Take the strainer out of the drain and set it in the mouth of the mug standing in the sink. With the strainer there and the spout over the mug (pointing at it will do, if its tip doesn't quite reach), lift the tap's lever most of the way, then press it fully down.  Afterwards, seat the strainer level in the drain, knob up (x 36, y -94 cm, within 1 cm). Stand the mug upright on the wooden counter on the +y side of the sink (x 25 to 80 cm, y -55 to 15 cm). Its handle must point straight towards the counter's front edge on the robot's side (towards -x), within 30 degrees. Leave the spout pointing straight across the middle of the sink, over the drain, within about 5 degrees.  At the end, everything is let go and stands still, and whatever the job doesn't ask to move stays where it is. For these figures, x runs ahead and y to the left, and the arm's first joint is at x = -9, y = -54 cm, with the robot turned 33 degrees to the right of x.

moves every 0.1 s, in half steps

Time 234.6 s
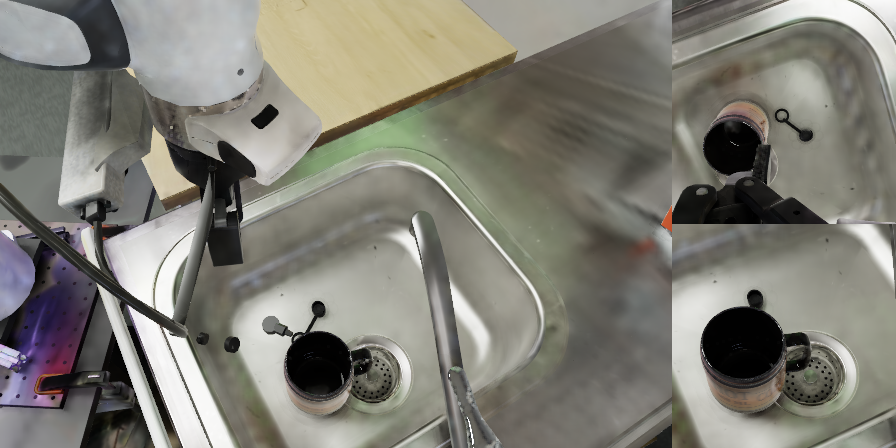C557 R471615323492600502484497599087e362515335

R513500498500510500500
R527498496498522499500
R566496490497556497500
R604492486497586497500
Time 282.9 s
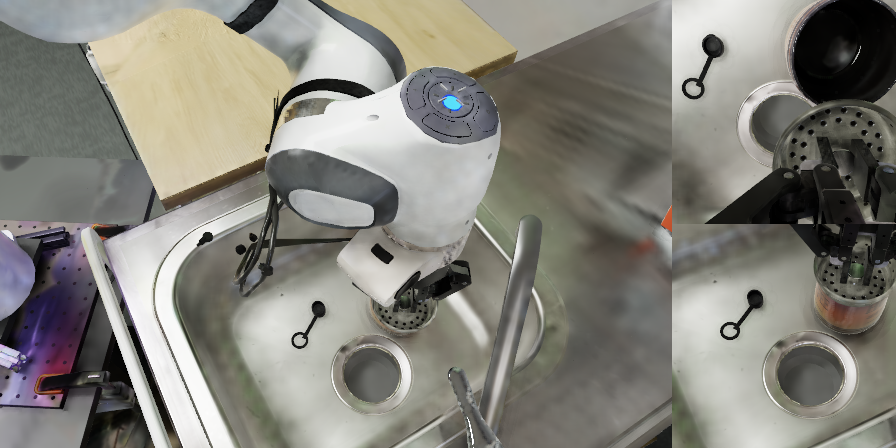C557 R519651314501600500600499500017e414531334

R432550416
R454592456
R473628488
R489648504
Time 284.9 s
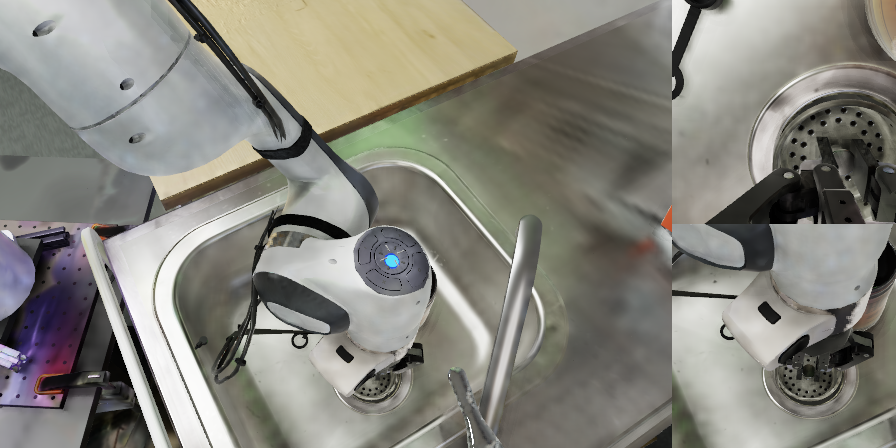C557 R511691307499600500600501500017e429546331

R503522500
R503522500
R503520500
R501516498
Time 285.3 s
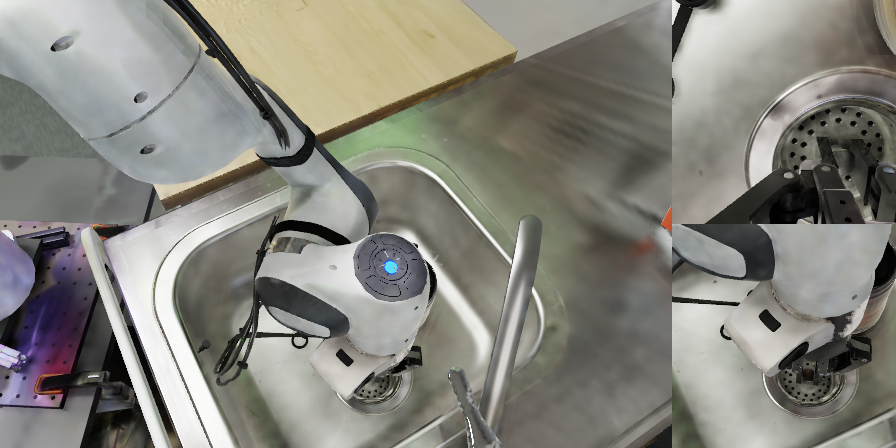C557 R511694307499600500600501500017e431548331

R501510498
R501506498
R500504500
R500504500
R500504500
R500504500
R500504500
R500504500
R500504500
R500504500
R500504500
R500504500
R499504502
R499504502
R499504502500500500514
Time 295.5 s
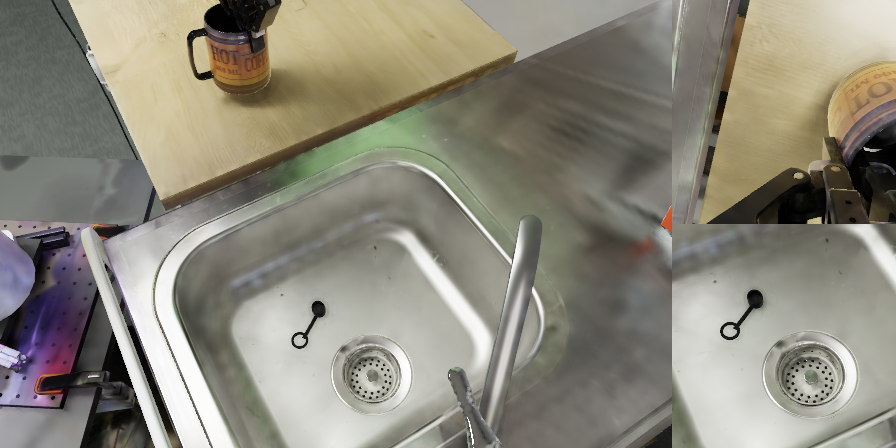C557 R470625405508599489429513570008e375516345

R513538509503490497492
R518532510503492497492
R521522512501494496492
R524514512501496496492
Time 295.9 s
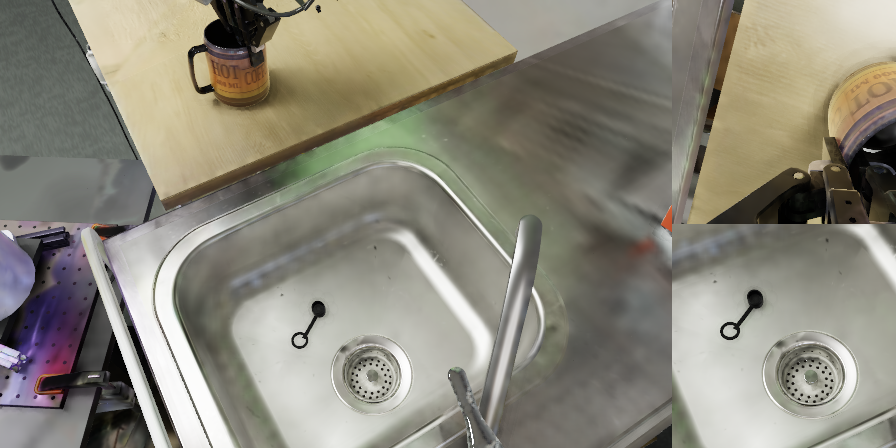C557 R469630405509599489428514568008e376516346

R522510514
R521510512
R521510512
R518510513
R518510513
R519510511
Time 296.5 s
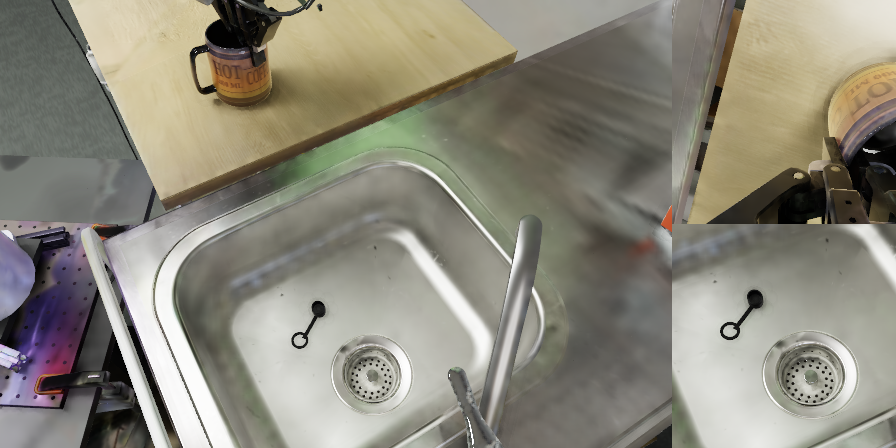C557 R470630405510599490427514567008e377516346

R517508511
R513508509
R513508509
R512508508
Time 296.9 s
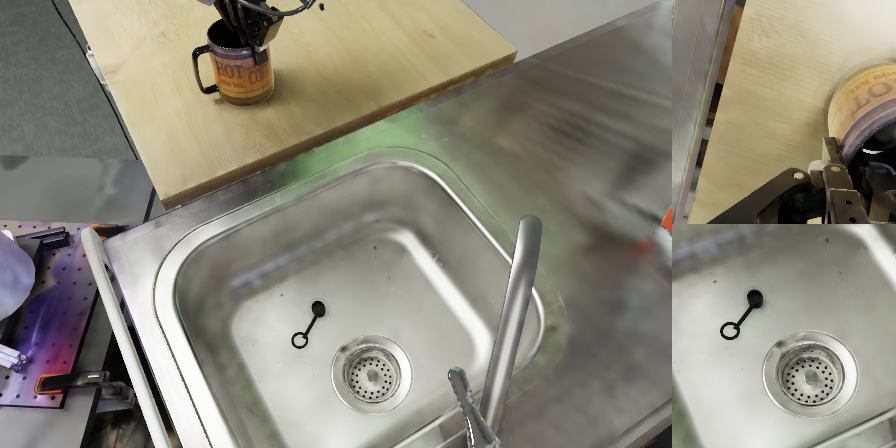C557 R470631406511599490427514567008e377516346

R511508509
R509508508
R506508505
R503506505
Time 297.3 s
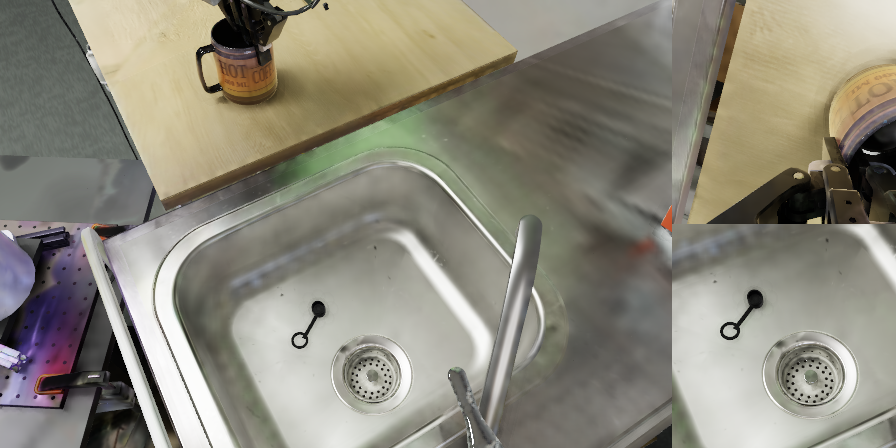C557 R471631406511599490427515567008e378516347

R502506504
R500506503
R500506503
R494502498
R487496494
R487496494499500502532
R487496494499500502532
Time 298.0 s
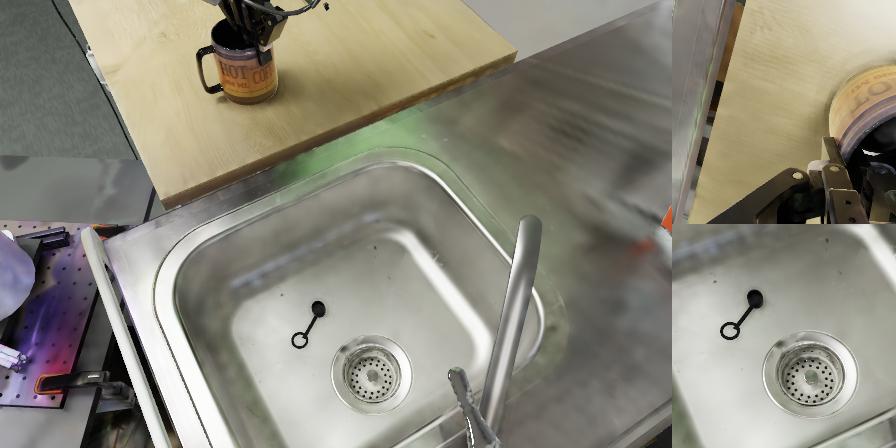C557 R471631406511599490427514567014e378516347

R487496494499500502531
R490494494500502500521
R492468494500502500512
R497446495
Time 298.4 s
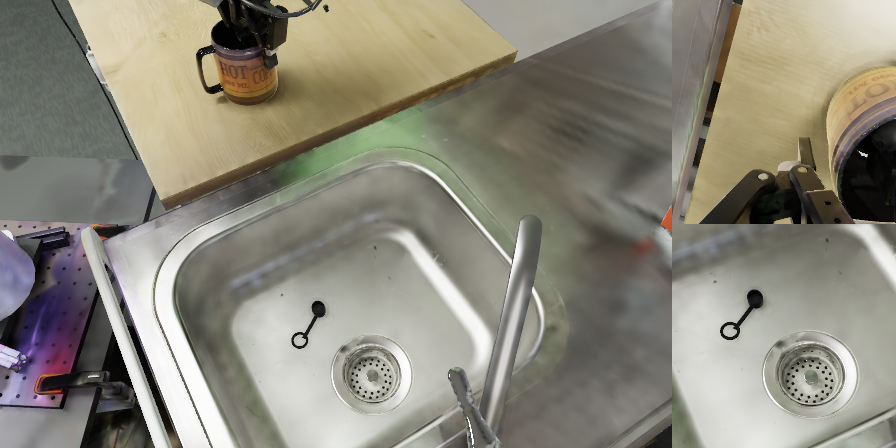C557 R471631407510599490427514567040e378516347

R510408485500498500500
R521376476
R555388432500486503540
R585412394500478506540
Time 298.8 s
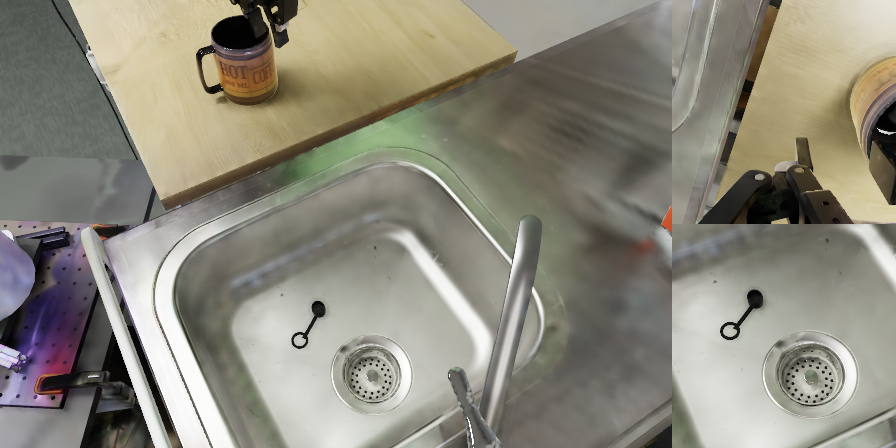C557 R478618402513599490425517563048e375516344

R599446369502474507540
R602468364502474510535
R599478374502474510525
R601480387502472510516
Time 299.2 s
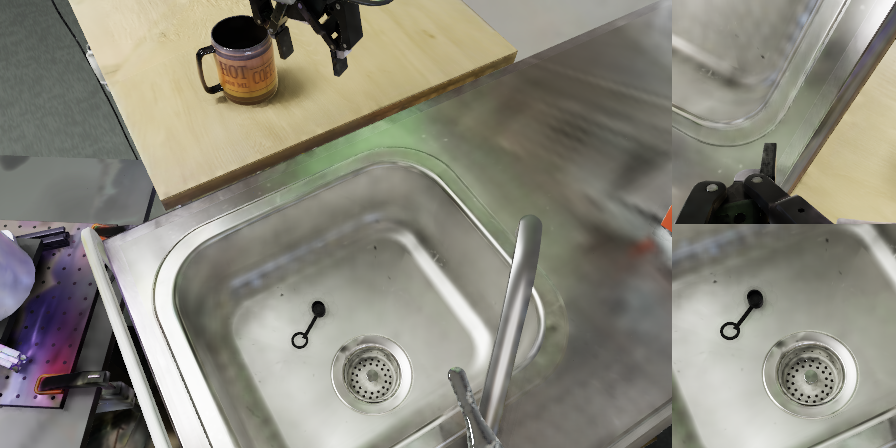C557 R494613379514599490417517553084e378516342

R603480394505472510507
R608480395505472510500
R610478392506472508500
R612478390505472510500
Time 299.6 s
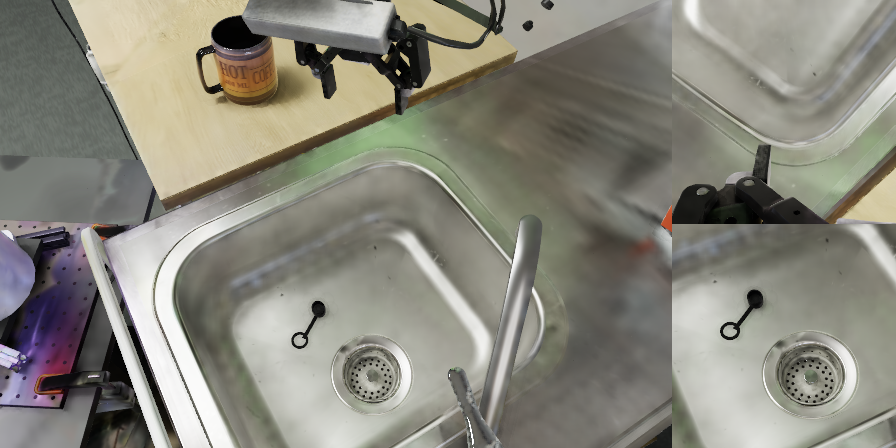C557 R510611360514599492410516541087e387518341

R613478391505472510500
R615478393505472510500
R616478394506470508500
R618478393506470508500
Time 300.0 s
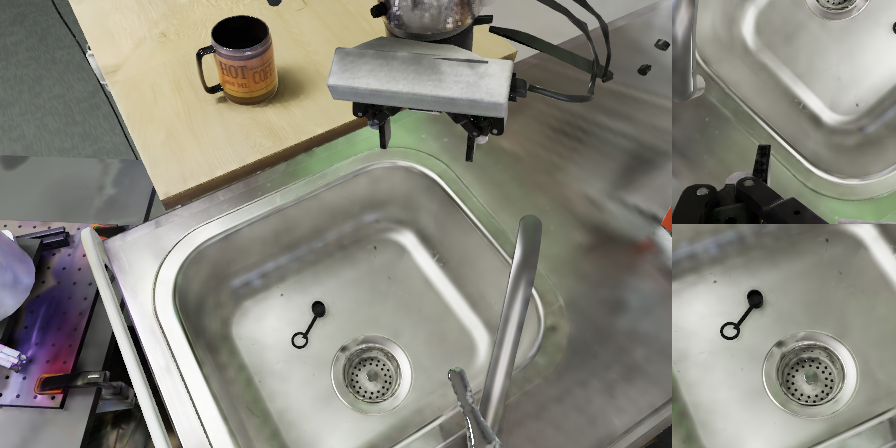C557 R526609340513599494405514528087e399522339

R619476394505470507500
R622476394505470507500
R620482399505472507500
R618488404506472505500
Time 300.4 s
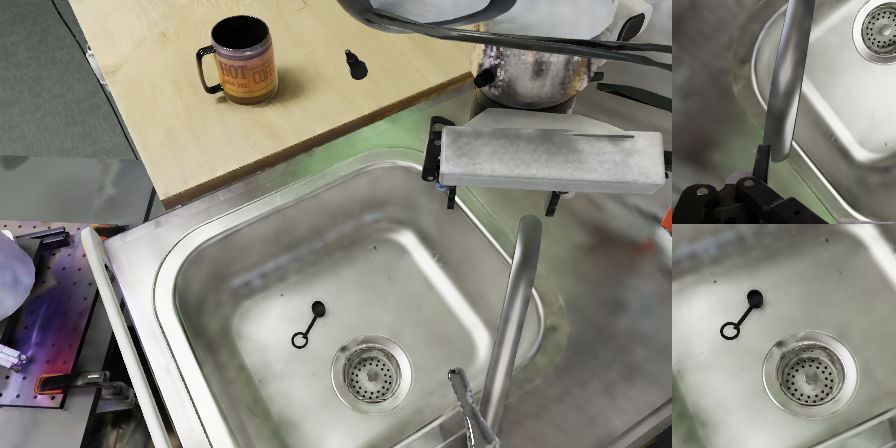C557 R540607323512599495402513516087e412529336

R594518436506478505500
R568544466506484505500
R543572499506490505500
R523586519506492502500
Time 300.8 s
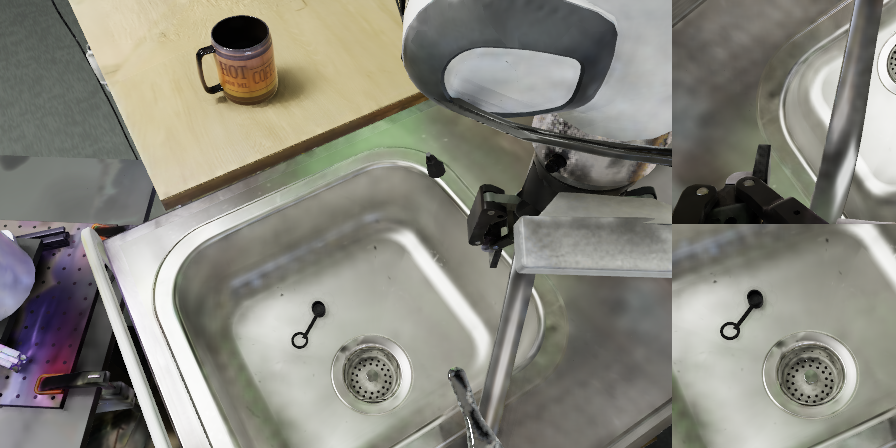C557 R550616311510599496401510508087e424540331

R505582528506492500500
R489574528506492500500
R426546534506482502500
R373518539506474505500
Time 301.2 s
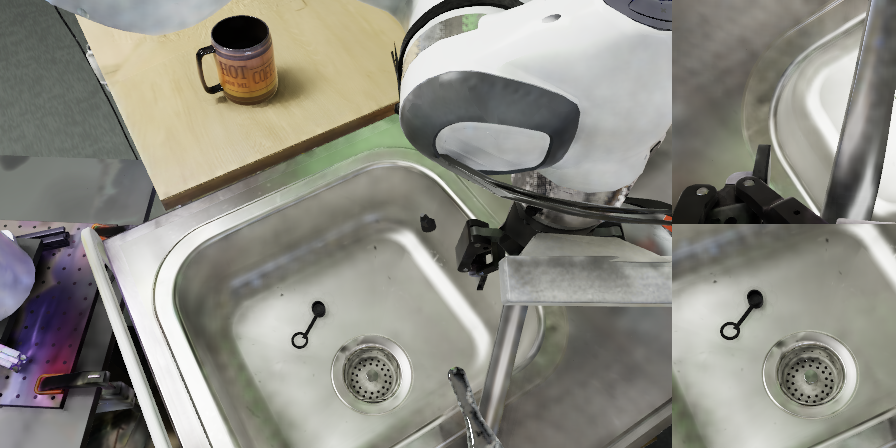C557 R550629312509600496400509505087e427543332

R337492532506470508500
R317472521505470510500
R314464499504470508500
R311468481504468508500
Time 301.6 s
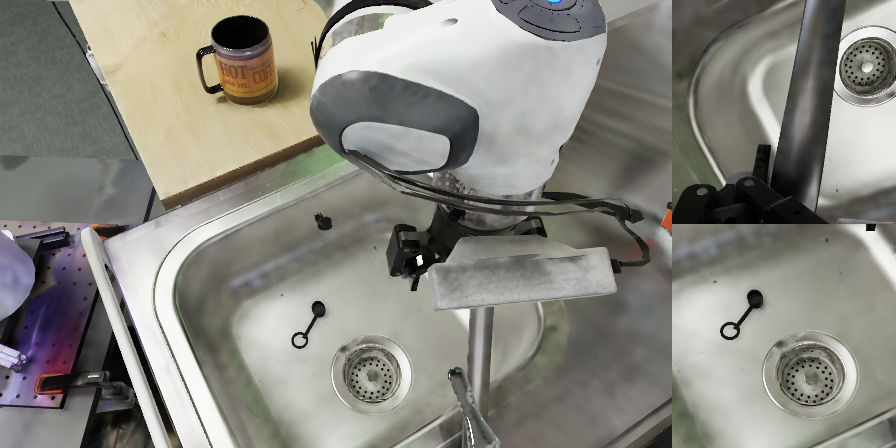C557 R529630314503600499401503489087e413530332

R333474468502472507500
R355478464500476506500
R390482469500482503500
R414484477500488503500
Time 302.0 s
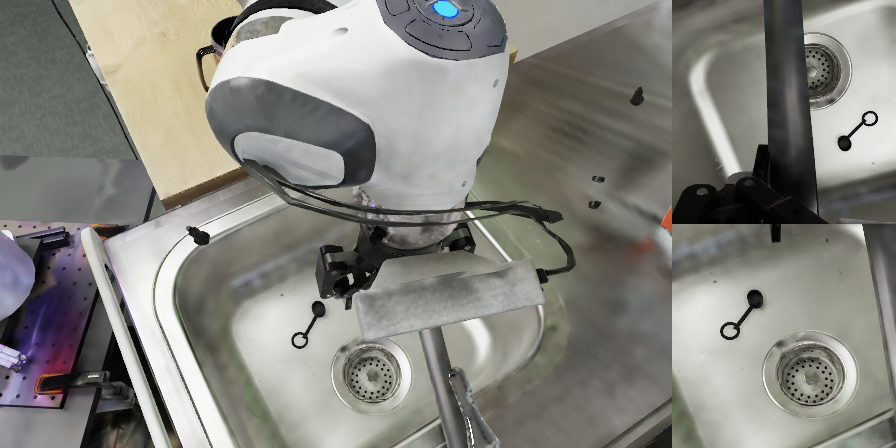C557 R512628309500600500402500478087e401523331

R441486486500492500500
R460488492
R470488495
R473488498
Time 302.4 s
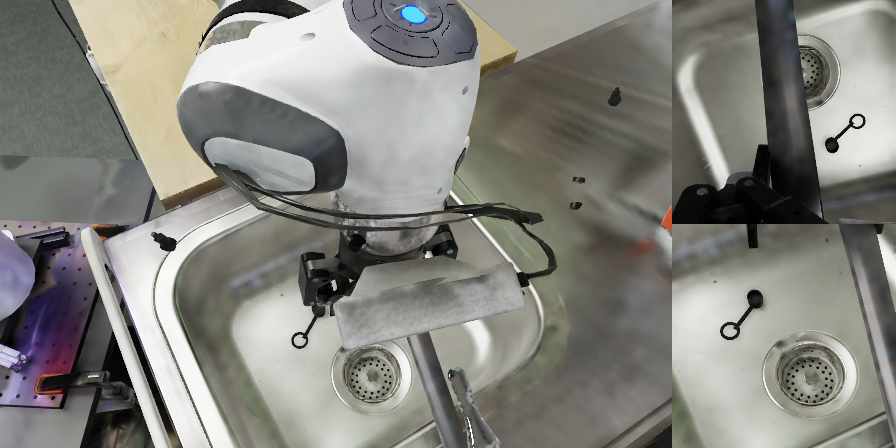C557 R509628308500600500403500476087e398522331

R474488499
R474488499
R477488499
R482490500
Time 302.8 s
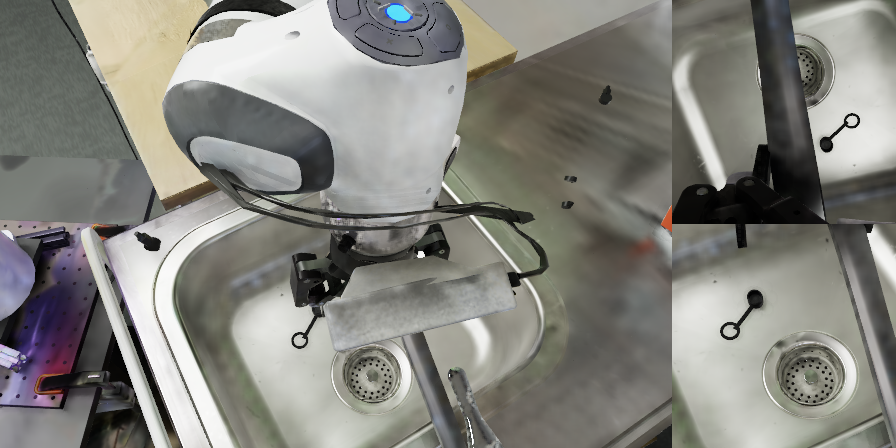C557 R507627307500600500403500475087e396521331

R489492501
R496496502
hold
R504500501
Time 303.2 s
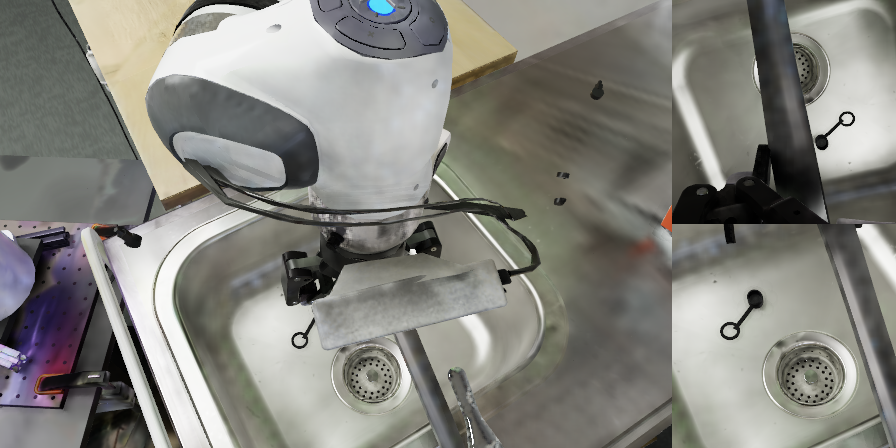C557 R505626307501600500403501475087e394520331

R506502502
R506502502
R506502502
R506502502
R504502501
R506502500
R506502500
R506502500
R506502500
R506500500
R506500500
R506500500
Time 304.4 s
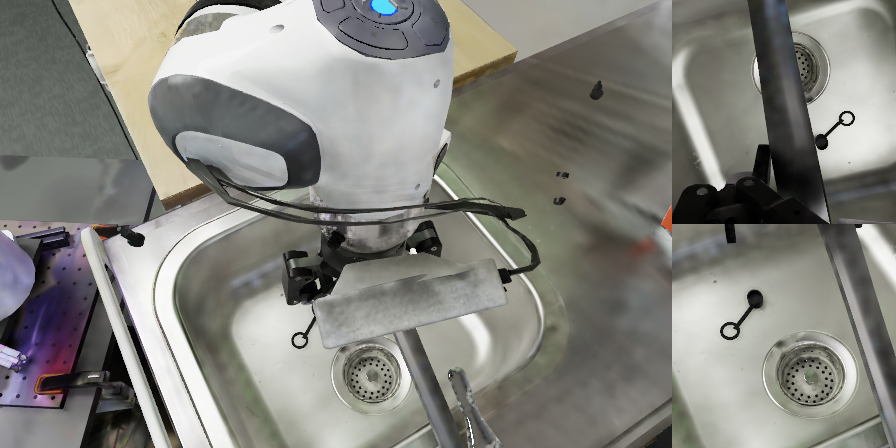C557 R505627307500600500403500475087e394520331

R506498500
hold
hold
hold
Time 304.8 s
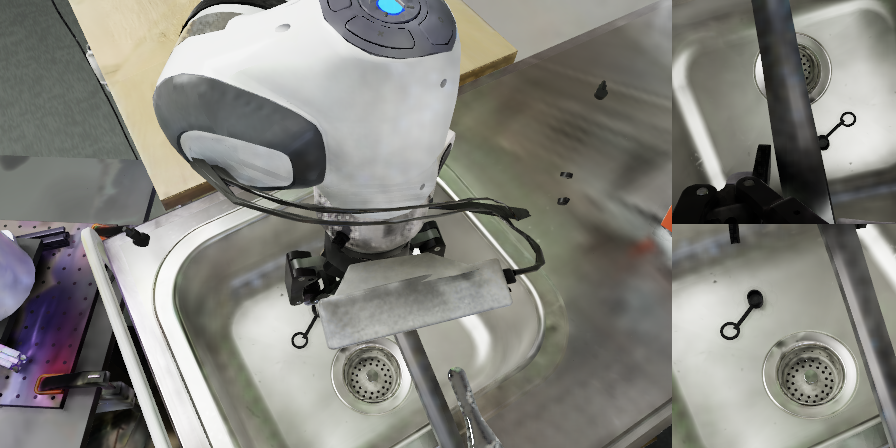C557 R506627307500600500403500475087e395520331

hold
hold
R505476504
R509454508
R498406533
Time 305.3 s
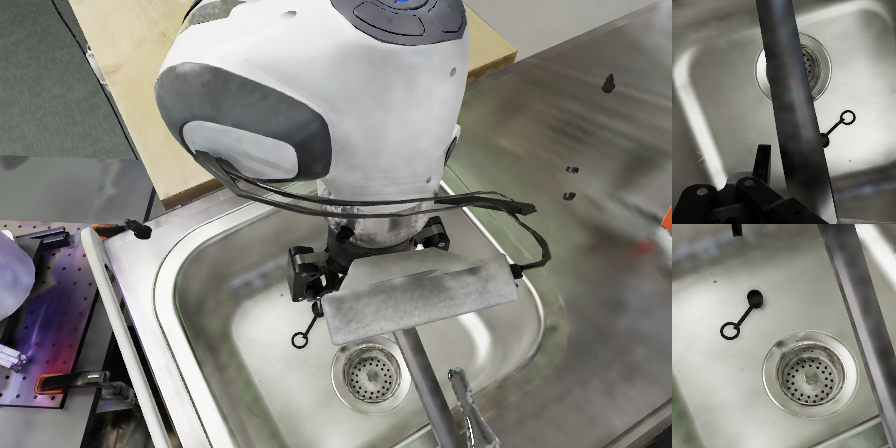C557 R507623308500600500403500475087e394520331

R484370560
R455386577
R432416586
R430456567
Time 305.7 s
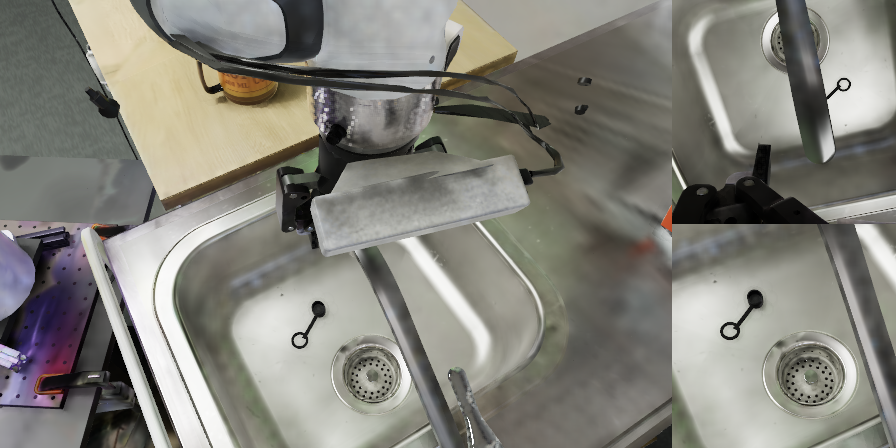C557 R505609317500600501403500474087e388518333

R438484545
R453500521
R467506508
R475506502
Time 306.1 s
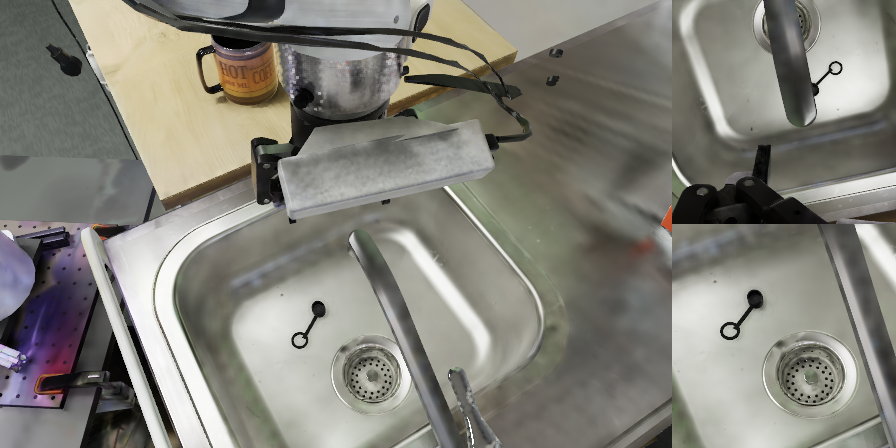C557 R499606322499600501403500474087e382516334

R480504502
R483502501
R483500501
R486500501
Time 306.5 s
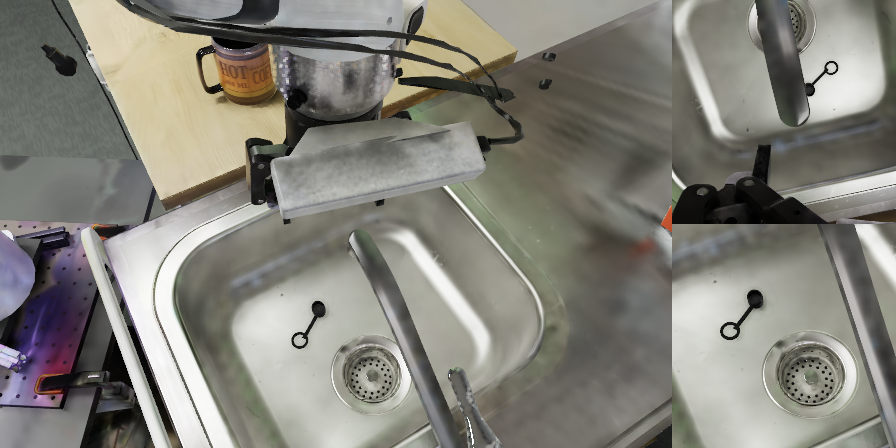C557 R498607322499600500403499475087e381516334

R492500501
hold
R503502497
R505502497
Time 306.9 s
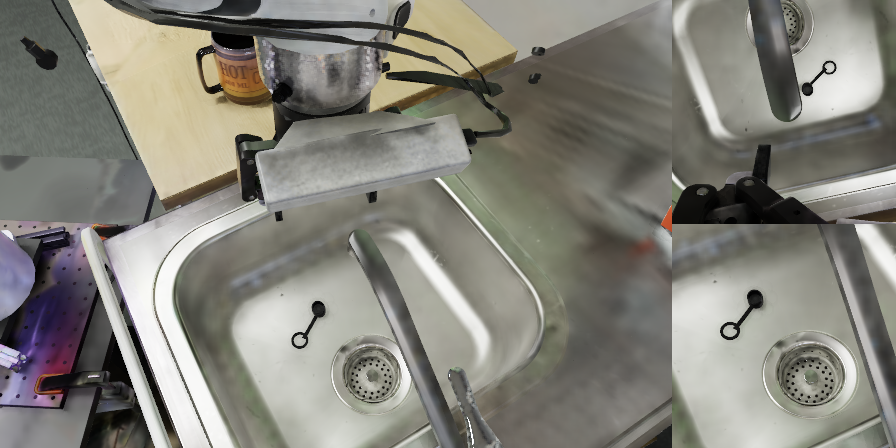C557 R496606323500600500403500475087e379516334

R505502497
R505502497
R504500498
R504500501
R504500501
R504500501
R503500500
R504500498
R504500498
R504500498
R503500500
hold
hold
R503500500
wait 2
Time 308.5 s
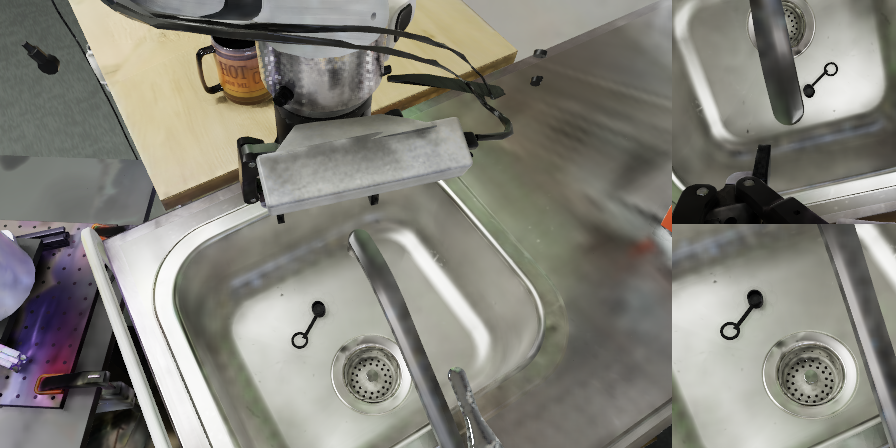C557 R497607322500600500403500476087e379516334

hold
hold
hold
hold
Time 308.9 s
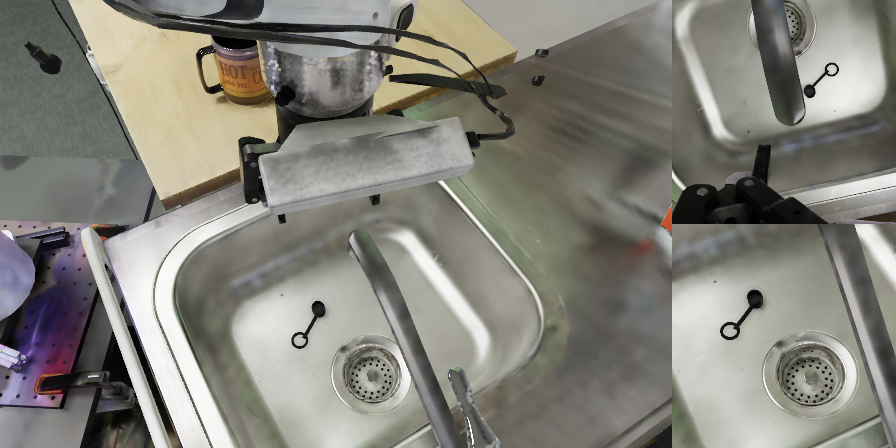C557 R497607322500600500403500476087e379516334

hold
hold
hold
hold
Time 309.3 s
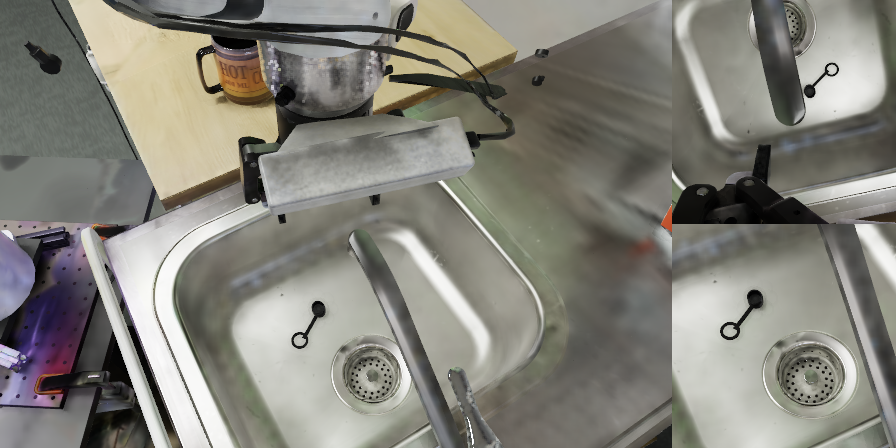C557 R497607322500600500403500476087e379516334

done
